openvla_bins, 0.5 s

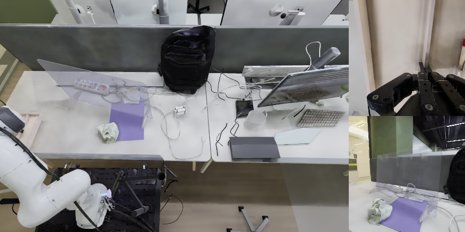R -1011 98 1063, -2 46 89, -100 -1 -2, 5. Camera 1106, -1 -44 -90

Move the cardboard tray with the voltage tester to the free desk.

79 131 135 128 128 128 0
